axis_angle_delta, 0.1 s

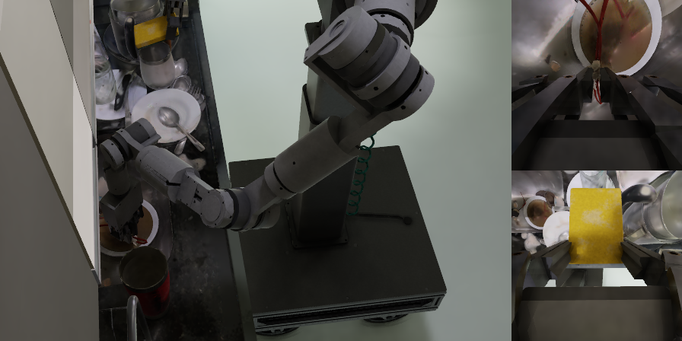R 436 -194 370, 26 2 -97, 4 -100 -1, 64. L 579 224 94, 6 -7 -100, -63 -78 2, 9. Base. Camera 373 1048 1429, -7 -59 -81, -99 12 0

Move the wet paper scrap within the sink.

right position: 0.0 0.0 0.0; gripper: 6.0
left position: 0.3 1.3 0.0; rotation: 0.33 -0.94 0.00 1.7; gripper: 0.0
base: 0.0 0.0 0.0
